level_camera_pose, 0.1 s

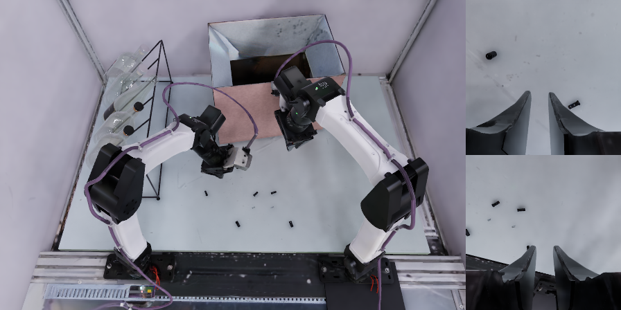R 144 750 476, -10 95 29, 95 1 32, 19. L -57 880 458, 50 86 -11, -25 2 -97, 19. Camera 954, -2 86 51, 100 3 0
R536688369490595529595501532019 L486720365550586489475502403019

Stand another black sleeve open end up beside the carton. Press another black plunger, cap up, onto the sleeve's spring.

R537693361493598520595500530020 L483721361538591483460499408020
